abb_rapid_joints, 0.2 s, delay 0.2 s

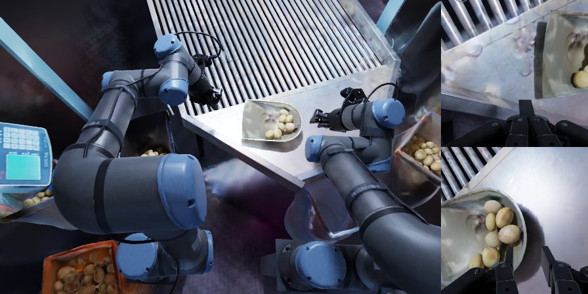R joints -90 -89 -133 -25 107 20, 475 -307 143, 38 29 -88, -22 -89 -39, 30. L joints -83 -100 -108 -68 66 12, 518 64 160, -4 -42 -91, -8 -90 42, 1. Camera -17 18 1014, 40 2 -92, 4 -100 0
T_ROB_R: MoveAbsJ [-90.4,-88.7,-132.7,-25.0,107.1,19.9], vmax, fine, tool0;
T_ROB_R: g_MoveTo 30.4;
T_ROB_L: MoveAbsJ [-83.5,-99.5,-107.8,-67.9,65.9,11.8], vmax, fine, tool0;
T_ROB_L: g_MoveTo 0.5;

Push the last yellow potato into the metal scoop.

Stop;
